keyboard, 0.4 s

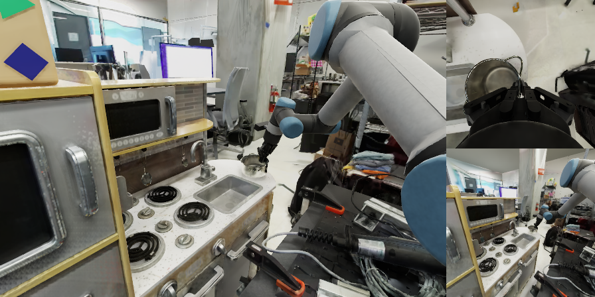R 202 410 976, -21 95 23, 73 0 68, 7. Camera 473, 1 35 94, 100 -3 0

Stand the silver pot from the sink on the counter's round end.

> f3 x7
